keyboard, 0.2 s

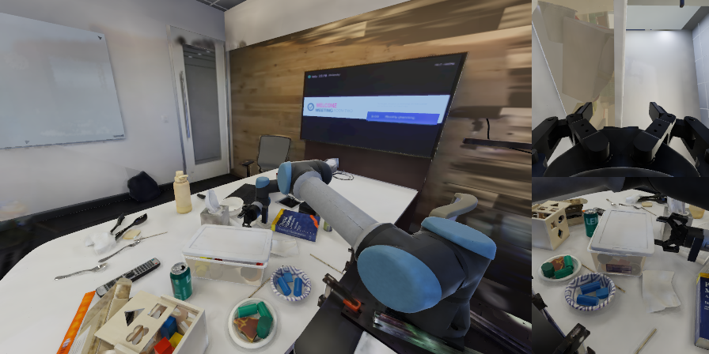R -106 528 778, -40 -1 -92, 1 -100 1, 85. Camera 645, 1 34 94, 100 -3 0

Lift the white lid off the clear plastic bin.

> x40
